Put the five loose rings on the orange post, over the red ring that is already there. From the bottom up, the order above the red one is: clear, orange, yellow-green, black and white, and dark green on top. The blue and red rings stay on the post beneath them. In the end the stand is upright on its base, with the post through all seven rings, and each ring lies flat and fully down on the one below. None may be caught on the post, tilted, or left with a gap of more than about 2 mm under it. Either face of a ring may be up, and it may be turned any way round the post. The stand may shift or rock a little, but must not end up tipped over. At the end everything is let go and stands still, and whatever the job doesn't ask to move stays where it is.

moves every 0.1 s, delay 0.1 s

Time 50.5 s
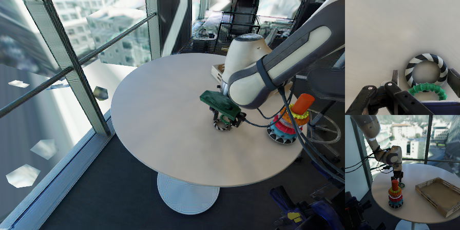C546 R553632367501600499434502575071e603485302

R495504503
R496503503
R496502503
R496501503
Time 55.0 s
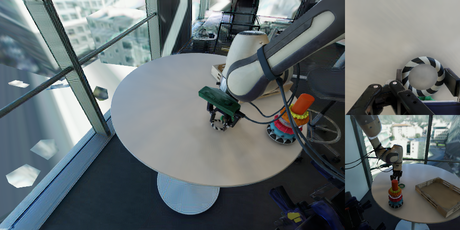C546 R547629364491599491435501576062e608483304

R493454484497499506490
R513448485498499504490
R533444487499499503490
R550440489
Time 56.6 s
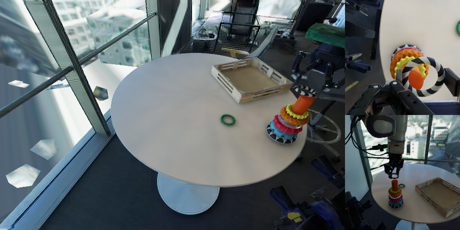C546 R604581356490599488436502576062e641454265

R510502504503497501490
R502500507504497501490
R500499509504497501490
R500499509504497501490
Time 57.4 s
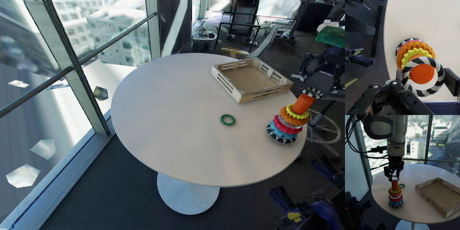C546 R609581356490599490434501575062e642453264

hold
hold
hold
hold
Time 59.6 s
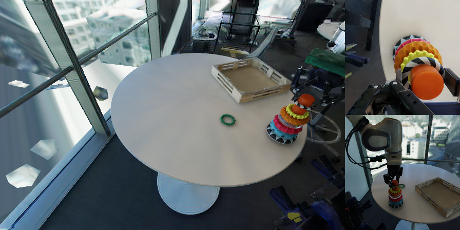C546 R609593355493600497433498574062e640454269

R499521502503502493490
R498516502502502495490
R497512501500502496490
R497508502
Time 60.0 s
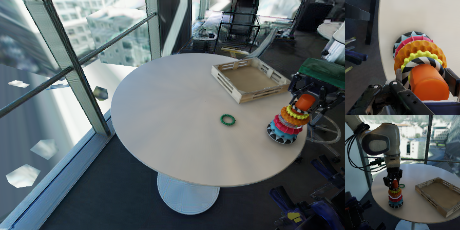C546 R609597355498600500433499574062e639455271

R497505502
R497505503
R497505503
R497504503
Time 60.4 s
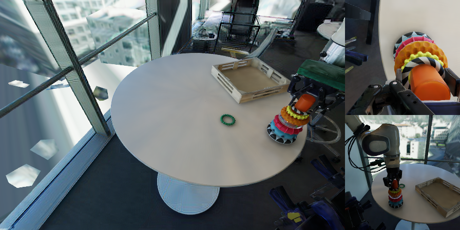C546 R609598355499600500433499574062e639455272

R498503504
R500502504
R501501503
hold
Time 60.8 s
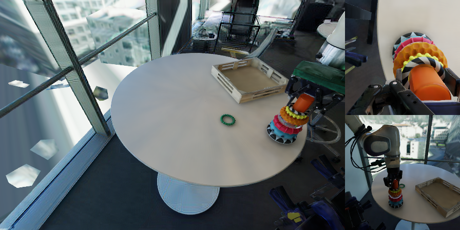C546 R608599356500600499434500575062e638456273

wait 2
R500498499
R500498499
R500498499
R500498499
R501498499
R501498499
R501498499500500500514
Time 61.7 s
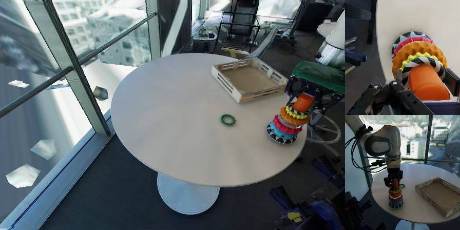C546 R608599356500600499434500575062e638456274

R501498499500500500513
R501498499500500500513
R501498498500500500507
R501487498
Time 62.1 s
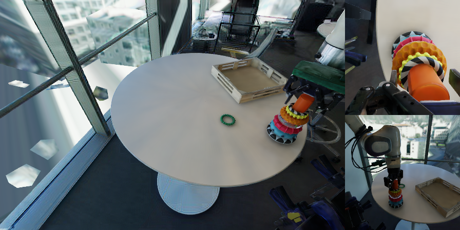C546 R608599356500600499434500575075e638456274

R501476498
R501458498
R500445498
R485444498
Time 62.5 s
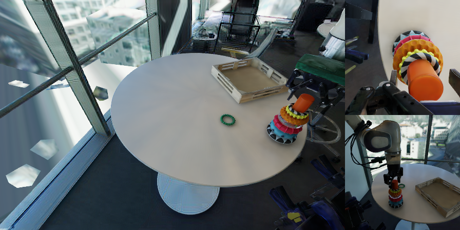C546 R608593357500600499434501575075e639455269

R469449498
R446465497
R428479498
R421504504
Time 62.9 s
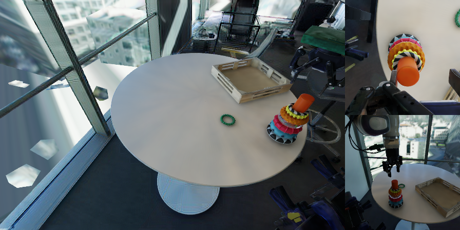C546 R600577357500600501433500575075e641453261

R420523511
R432549521
R443569530
R454583536499501501500
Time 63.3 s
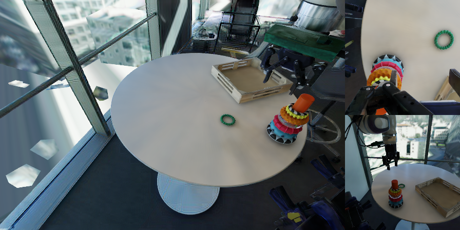C546 R579579357500600501433500574075e635455269

R461591538
R466592538
R468591537
R471585536
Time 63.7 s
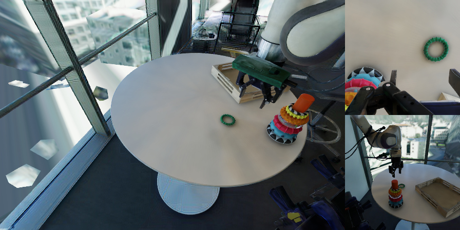C546 R570602366501600500433500574075e624465289

R472580534
R477565528
R480552522
R485534515
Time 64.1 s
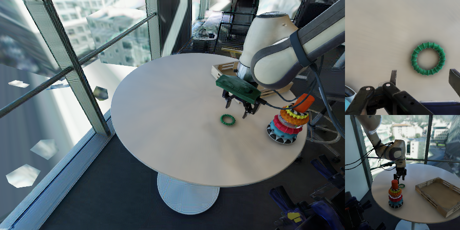C546 R564622373501600499433501574075e616477303

R489520510
R492512507
R494509504
R496509503
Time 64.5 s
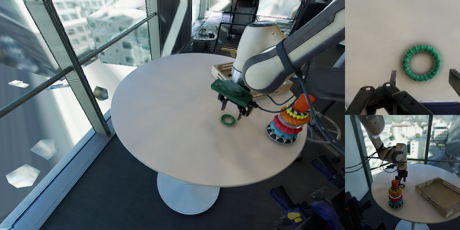C546 R562626376500600499433501574075e614482307

R496510501
R497510501
R497508501
R498505501
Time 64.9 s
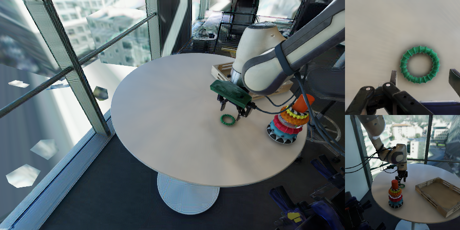C546 R561628376500600500434500575075e614483307

R499501501
hold
R500498501
R501498500
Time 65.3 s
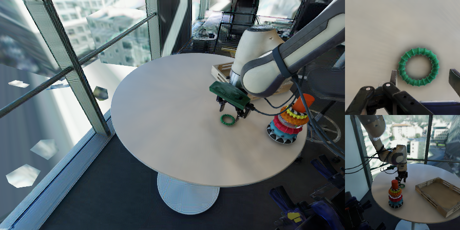C546 R561629376499600500434499575075e613484308

R501498499
R501499499
R501499498
R501499498
R501499498
R501499498
R501503497
R500508495
R500511495
R500514496
R500515497
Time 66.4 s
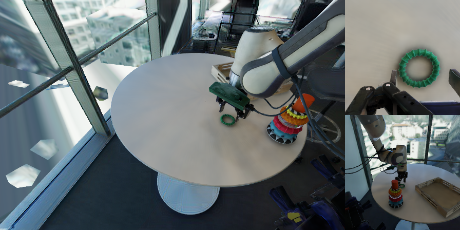C546 R561630376500600500434500575075e613484308

R500515499
R500511500
R500508501
R499505501
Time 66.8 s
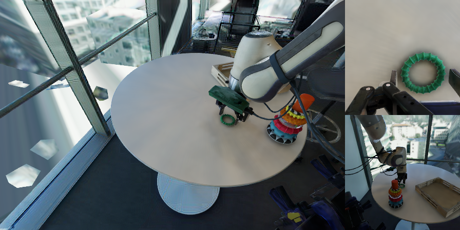C546 R561633375500600500434500575075e612486309

R499504502
R499503502
R499503501
R499503501
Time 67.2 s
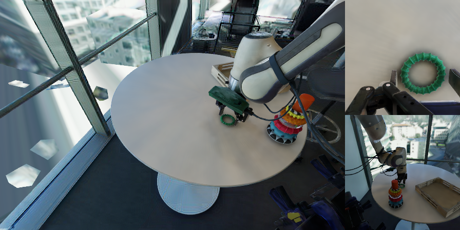C546 R561633375500600500434500575075e612486309

R499502501
hold
hold
hold
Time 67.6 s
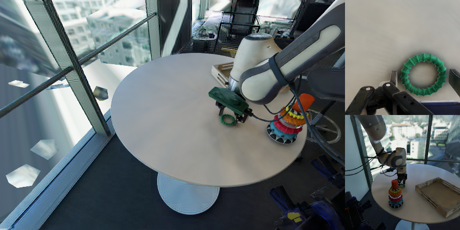C546 R561634375499600500434499575075e612486309

hold
hold
R500500500500500500460
R500500499500500500460
R500500499500500500460
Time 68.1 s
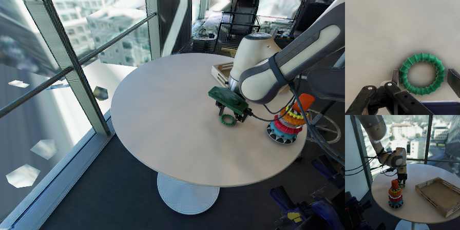C546 R561634375499600500434499575068e612486309

R501500499500500500460
R501500499500500500460
R501500499500500500460
hold
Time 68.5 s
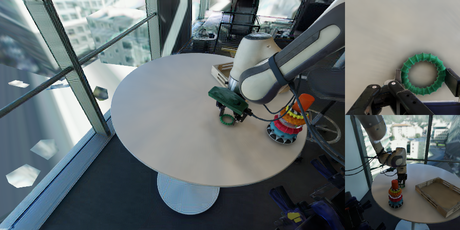C546 R560634375499600500434499575064e612486309

hold
R501487499
R501474499
R507454497
R514437493498500500490
R527421485497500501490
R538411478495500502490
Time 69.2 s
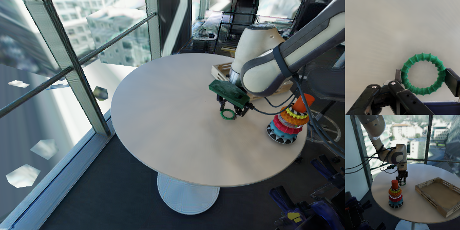C546 R561625378499600502434498575064e614481306

R545407471494499503490
R548407467494498504490
R551411463494497504490
R553415460494497505490
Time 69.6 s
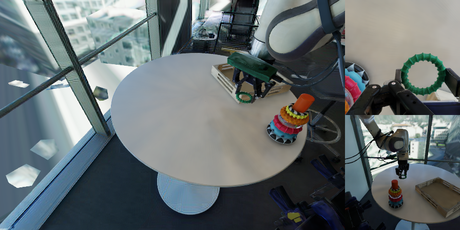C546 R572600376498600500436499577064e624467293

R561429456494497505490
R568442454494497506490
R573470453495497506490
R574493453495497506490
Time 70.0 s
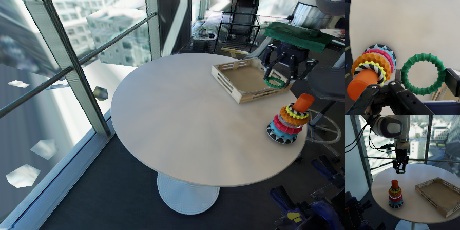C546 R589581369495600496436500577064e635457277

R559506459496497506490
R544510465496497505490
R522505477498497505490
R508499486500497504490
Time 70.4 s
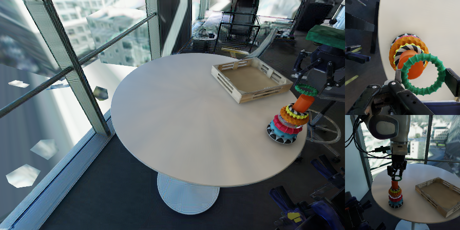C546 R609582360493599491435502576064e641454268

R499495491501497504490
R497494493501498504490
R497494494501498504490
R497494494501498504490
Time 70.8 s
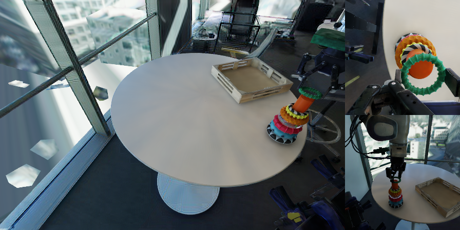C546 R610583358492599490435502576064e641454267

R498495495501498503490
R500496496
R500498498
hold
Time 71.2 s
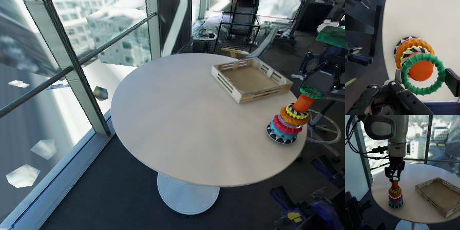C546 R609582357489599491434500575064e642453264

hold
hold
hold
hold
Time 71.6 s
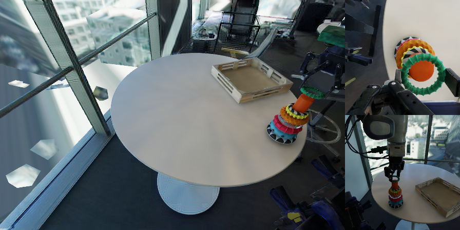C546 R609581356489599491434500575064e642453264

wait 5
R500505501
R500508501
R499511501
R499512500
R498511499
R497511497
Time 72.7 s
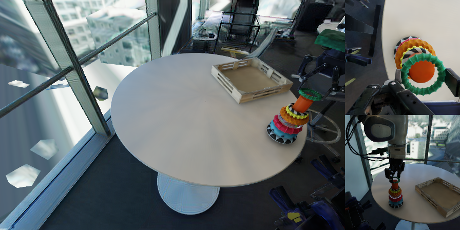C546 R609584357489599491434500575064e641454266

R497510497
R497511497
R498512498501500499490
R499513499
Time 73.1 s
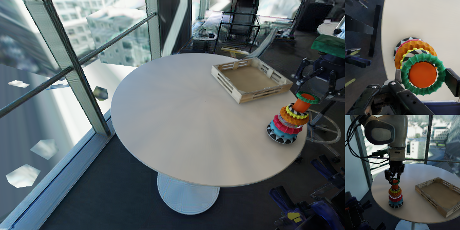C546 R609587357489599491434500575064e641454267

R500514499503500497490
R500516499504500496490
R501517499505500494490
R502517499505500492490
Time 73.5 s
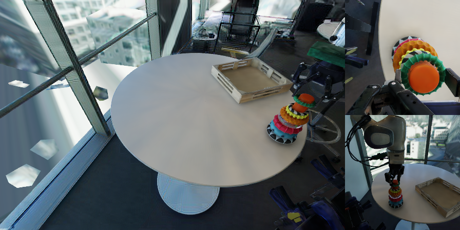C546 R609591357490599494434498575064e640454269

R501516499505501492490
R500516499505501492490
R500511499504501494490
R500507499502501496490
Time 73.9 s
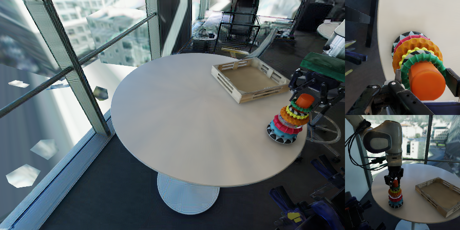C546 R609595357496600498433499574064e639455271

R500503499501501497490
hold
R500500500501501498514
R500500500501501498512
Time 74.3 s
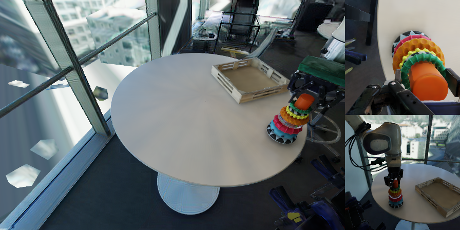C546 R609597357497600499433499574064e639455272

R500500499501500498512
R500500499501500499506
R501489499
R502479500
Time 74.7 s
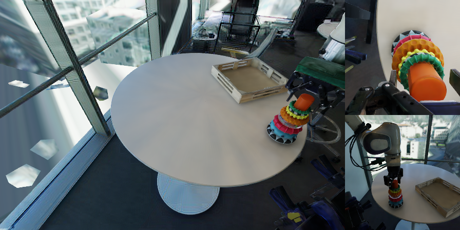C546 R608597357499600500433499575076e639455271

R504466501500500500512
R505455501499500500513
R508444502499500499510
R511437504
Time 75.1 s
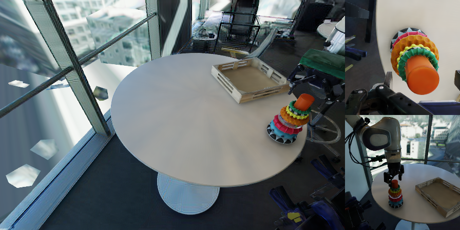C546 R609590358499600501434498575087e640454267

R512443504
R512451503
R510468500
R507481498497498500500
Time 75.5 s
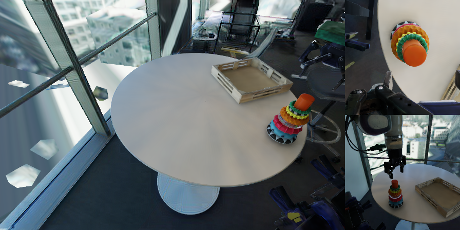C546 R611575360499600502435498576088e643453259

R505490497497497500500
R504494497497497500500
R504494497497497500500
R504494497497497500500
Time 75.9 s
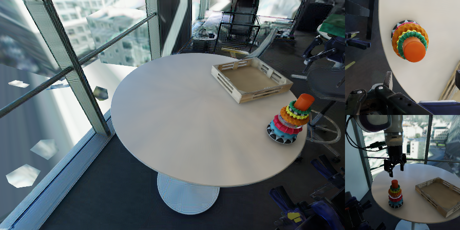C546 R612573360499600502436498576088e643453257

R503494499498497500500
R502495500
R501497499
hold
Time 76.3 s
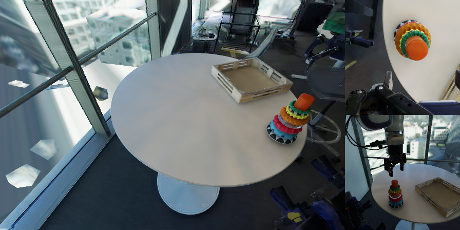C546 R613572360500600500433500575088e643453257

R499500498
R498500499
R498501499
R498501499
R498501499
R498501499
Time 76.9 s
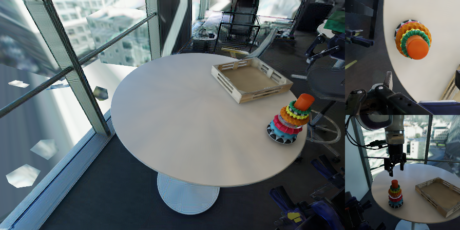C546 R613572360500600500433500574088e643453257

hold
hold
hold
hold
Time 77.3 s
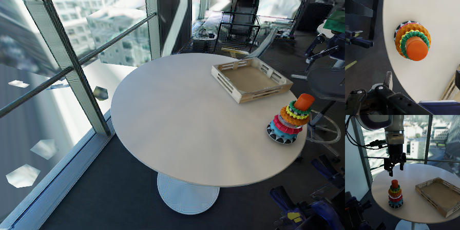C546 R613572360500600500433500575088e643453257

hold
hold
hold
hold
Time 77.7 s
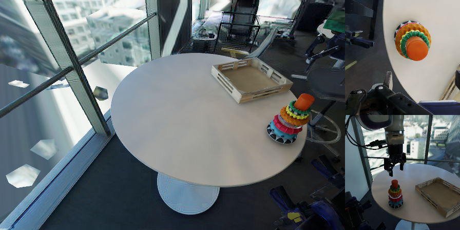C546 R613572360500600500433500575088e643453257

hold
hold
hold
hold
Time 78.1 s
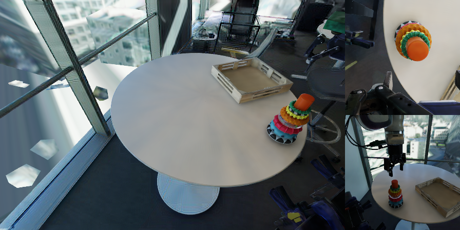C546 R613572360500600500433500575088e643453257

hold
hold
hold
